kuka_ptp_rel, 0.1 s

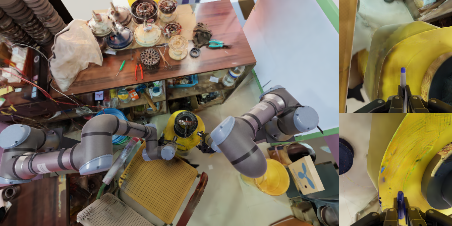R joints 32 -158 -135 16 64 -30, 50 -281 -278, 43 13 -90, 39 87 31, 11. L joints -176 -164 -77 -17 108 -149, -3 -68 -279, 33 -16 -93, 83 -41 36, 7. Camera -178 -29 962, 31 -1 -95, -6 -100 0

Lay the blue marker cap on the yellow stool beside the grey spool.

R: PTP_REL {A1 -0.11, A2 -0.21, A3 0.17, A4 0.09, A5 -0.01, A6 -0.12}
R: GRIP(0.2)
L: PTP_REL {A1 0.04, A2 -0.18, A3 0.19, A4 0.01, A5 -0.01, A6 0.04}
L: GRIP(0.3)
